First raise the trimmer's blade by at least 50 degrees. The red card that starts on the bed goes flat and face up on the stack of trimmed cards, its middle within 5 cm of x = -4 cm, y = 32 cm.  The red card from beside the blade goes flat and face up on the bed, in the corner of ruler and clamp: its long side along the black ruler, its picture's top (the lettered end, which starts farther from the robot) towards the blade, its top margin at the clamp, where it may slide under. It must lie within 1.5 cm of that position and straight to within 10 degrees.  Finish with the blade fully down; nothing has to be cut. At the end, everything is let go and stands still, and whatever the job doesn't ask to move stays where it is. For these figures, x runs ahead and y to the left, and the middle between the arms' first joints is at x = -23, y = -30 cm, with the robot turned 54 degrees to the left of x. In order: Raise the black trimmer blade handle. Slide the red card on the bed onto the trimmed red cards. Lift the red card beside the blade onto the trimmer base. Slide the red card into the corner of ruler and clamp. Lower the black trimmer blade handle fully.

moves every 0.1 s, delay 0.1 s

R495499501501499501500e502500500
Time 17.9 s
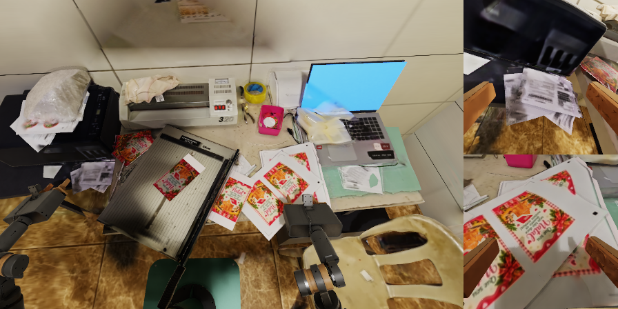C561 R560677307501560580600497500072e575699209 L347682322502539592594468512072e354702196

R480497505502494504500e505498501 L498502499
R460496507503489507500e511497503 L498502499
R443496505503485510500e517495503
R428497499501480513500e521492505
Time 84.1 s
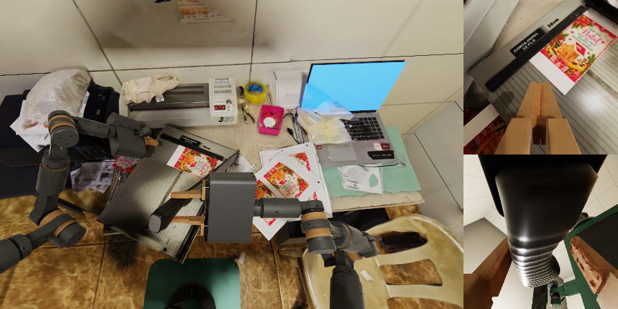C561 R472605277401488497493571430045e594671266 L434666354558578525538501408000e367664286

R496510492503500498500
R496511492503500498500
R496510491503500499500
R496510491503500499500
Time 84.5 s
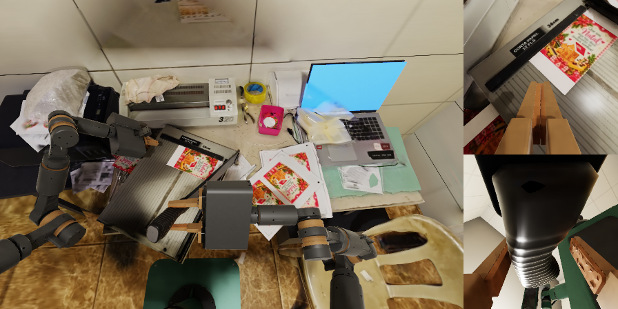C561 R470609273401490497495574433045e594673264 L434666354558578525538501408000e367664286

R496511491503500499500
R496511491503499499500
R497508494
R498508495502500498500
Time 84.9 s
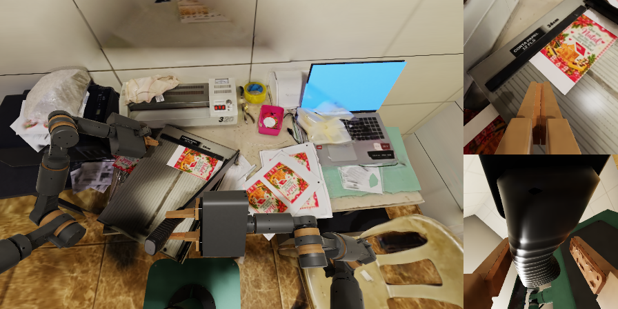C561 R469613270400491496496577436045e594675262 L434666354558578525538501408000e367664286

R497510492503500498500
R496511492503500499500
R496512492503500499500
R497511492502500498500
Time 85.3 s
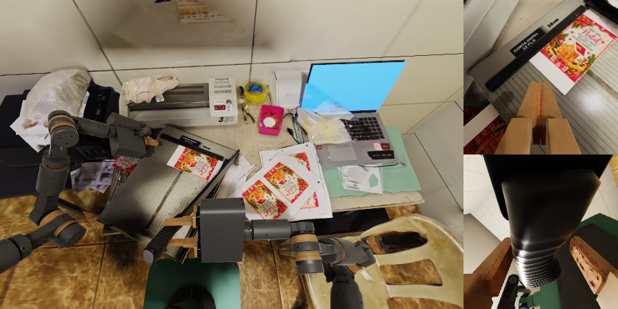C561 R467618267400494496497580440045e594677259 L434666354558578525538501408000e367664286

R497511492502500498500
R496511492503500499500
R497509494
R498509495502499499500
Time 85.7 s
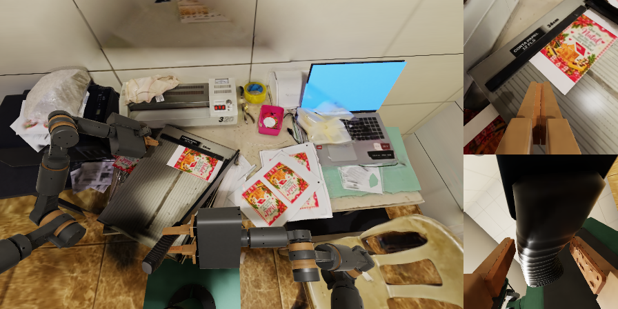C561 R466622264400496496499582443045e593679256 L434666354558578525538501408000e367664286

R497511494503500498500
R497512493503500498500e494510490
R497512492503499499500e495509488
R497511493502500499500
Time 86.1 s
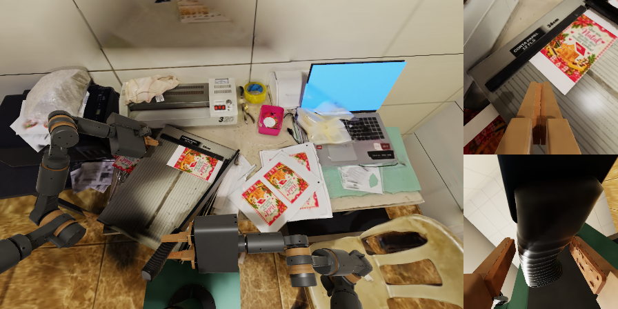C561 R465627261400498495501585447045e592681253 L434666354558578525538501408000e367664286

R497512494502500498500
R497512493503500499500
R498509495
R498510495502500499500
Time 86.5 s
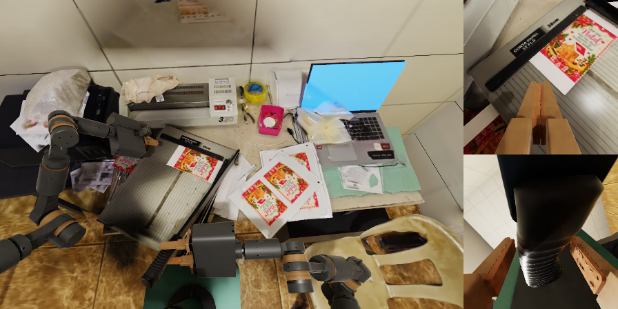C561 R464632258400500496502586450045e592684248 L434666354558578525538501408000e367664286

R497512494503500498500
R497513494502499498500
R497512494503499499500
R498513494503500499500
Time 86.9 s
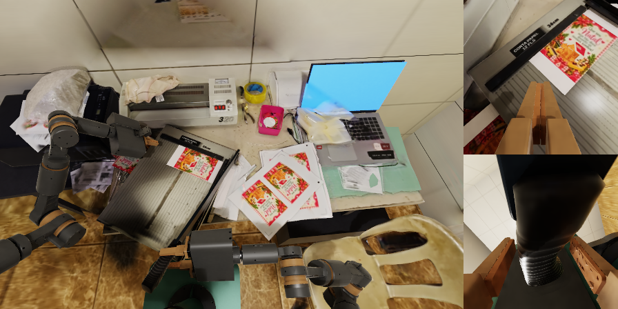C561 R463637256400502495504589454045e592685245 L434666354558578525538501408000e367664286

R498513494503500498500
R497513494503500498500e497506488
R498509496e496506489
R498509496501500499500
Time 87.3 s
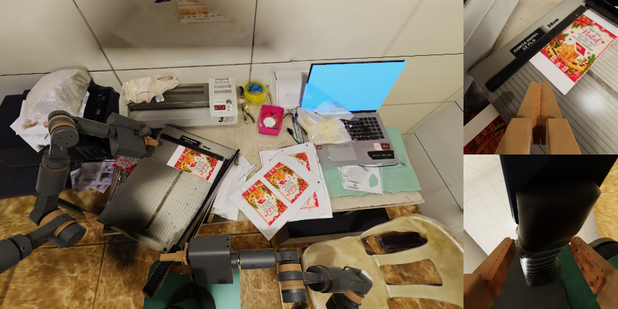C561 R462643254400505496506590458045e593687240 L434666354558578525538501408000e367664286

R498512496503500498500
R498513495503500499500
R498513495503500499500
R498514495502500498500
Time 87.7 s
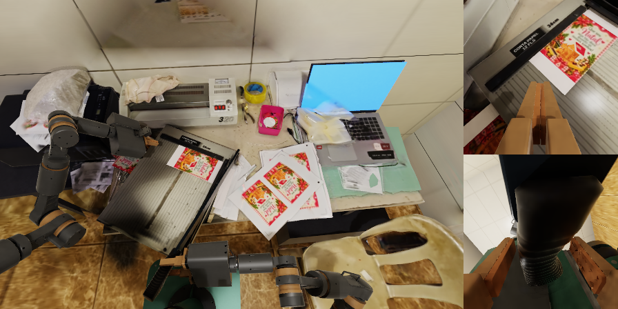C561 R461647252400507496508592463045e593688236 L434666354558578525538501408000e367664286

R498513495502500498500
R498513495503499499500
R498510496
R499511497502500498500e499502490
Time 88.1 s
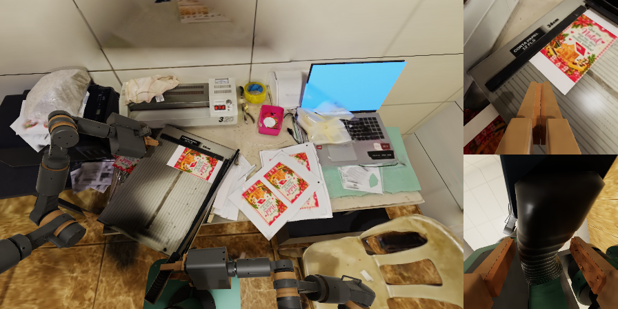C561 R460652250400508496509594466045e594688232 L434666354558578525538501408000e367664286

R499513497503500498500
R498513496502500499500
R498513496502500499500
R498514496503500499500
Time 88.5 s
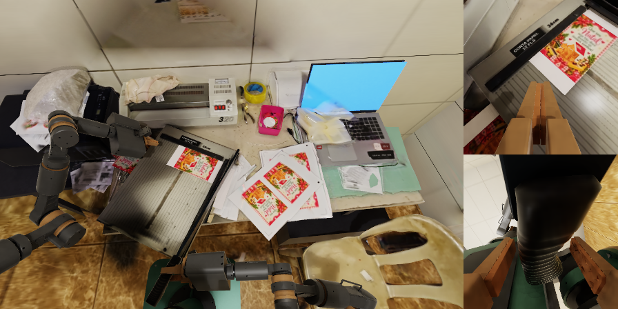C561 R460657248401510496511595470045e595688228 L434666354558578525538501408000e367664286

R498514497503500498500
R499514496503500498500
R499510497
R499511498501500499500
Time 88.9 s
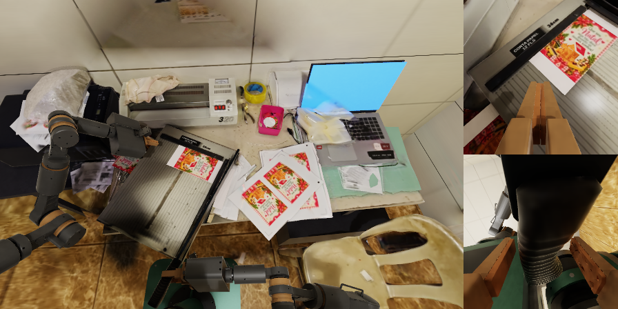C561 R459663247401513497513596474045e596688225 L434666354558578525538501408000e367664286

R499513498503500498500
R499514497503500498500
R499514497503500499500
R499514497503500499500
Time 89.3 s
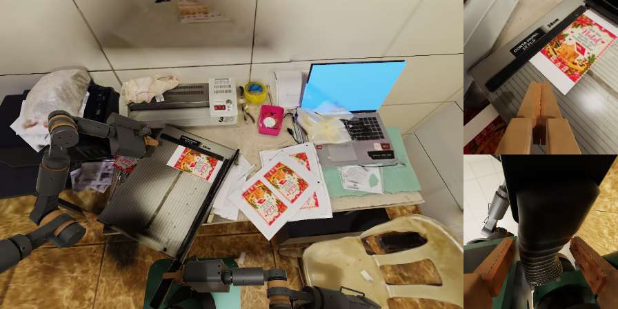C561 R459668246401514498515597479045e597688223 L434666354558578525538501408000e367664286

R499514497502500498500
R499514498502500498500
R499510498502499499500
R500511498502499499500
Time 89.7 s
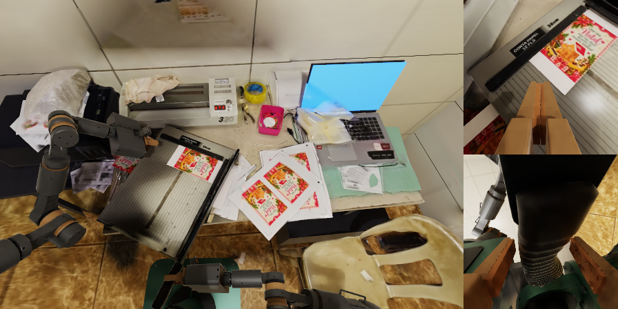C561 R458674245401517498517597482045e598687221 L434666354558578525538501408000e367664286

R500514499503500498500
R499514499503500498500
R499514499503500499500
R500515498503500499500
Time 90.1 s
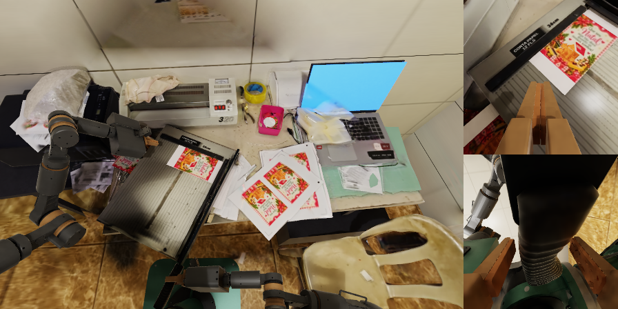C561 R458679245402518499518597487045e599687220 L434666354558578525538501408000e367664286

R500515498503500498500
R500514498503500498500
R500510499
R500507500
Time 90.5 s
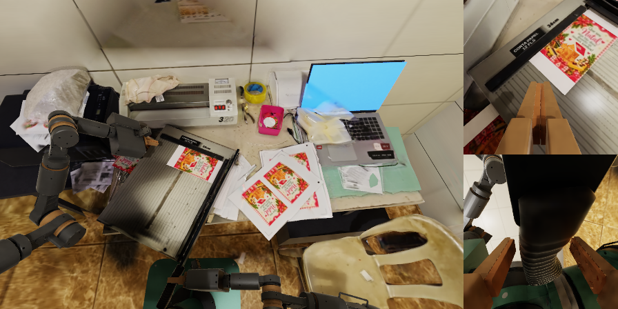C561 R458685245402521500521597491045e600686218 L434666354558578525538501408000e367664286

R500505500501500499500
R500502500501500499527
R500498500500500500527
R506497499499500501518
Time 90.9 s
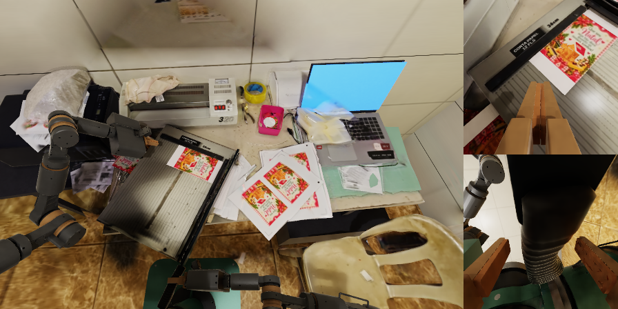C561 R458686245402522500522597491065e601685218 L434666354558578525538501408000e367664286

R512497499499500501507
R513498500
R512497500
R512497500
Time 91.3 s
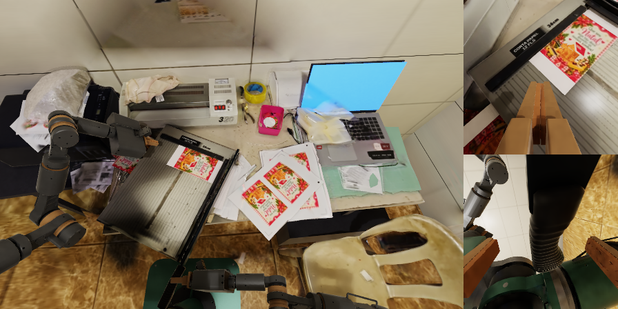C561 R463684244402520500520597490072e606682218 L434666354558578525538501408000e367664286

R511498500
R510498500
R509498500
R505499500
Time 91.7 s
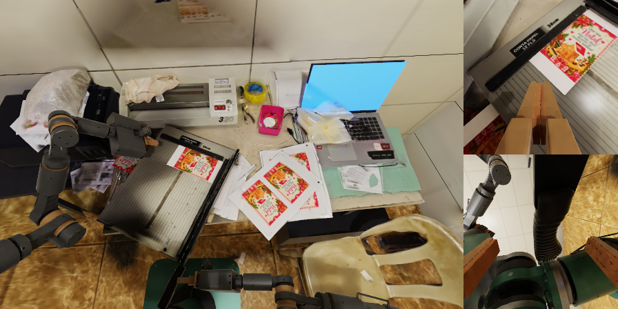C561 R467683245402520500520597490072e611677219 L434666354558578525538501408000e367664286

R512488500
R521476500
R514486500
R503498500
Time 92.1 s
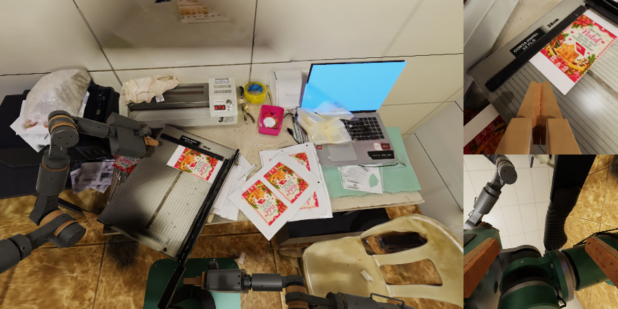C561 R473676245402520500520598491072e616672220 L434666354558578525538501408000e367664286

hold
hold
hold
hold
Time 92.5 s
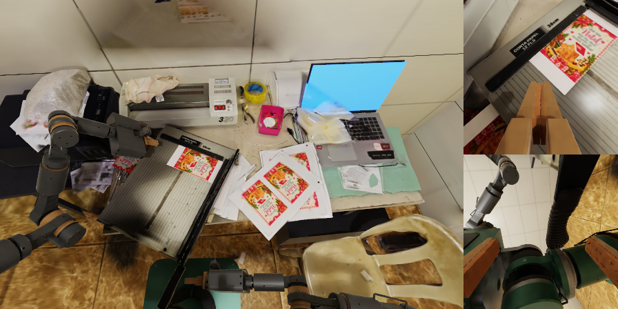C561 R473676245402520500520598491072e617672220 L434666354558578525538501408000e367664286

hold
hold
hold
hold
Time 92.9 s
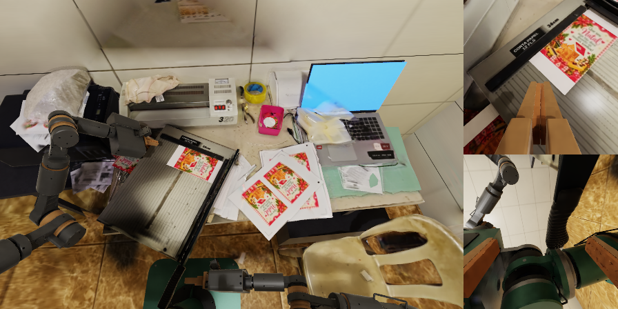C561 R473676245402520500520598491072e617672220 L434666354558578525538501408000e367664286

hold
hold
hold
hold
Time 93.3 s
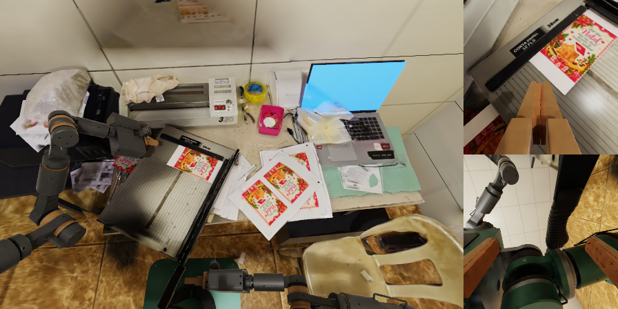C561 R473676245402520500520598491072e617672220 L434666354558578525538501408000e367664286

hold
hold
hold
hold
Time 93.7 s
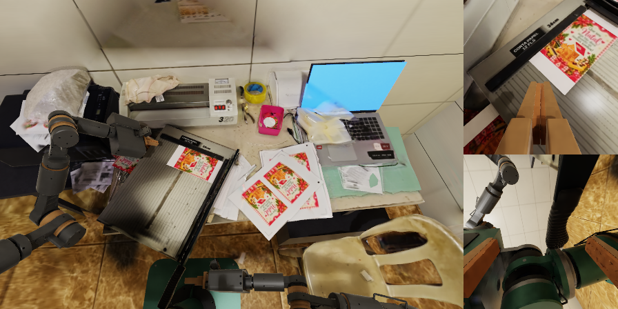C561 R473676245402520500520598491072e617672220 L434666354558578525538501408000e367664286

done
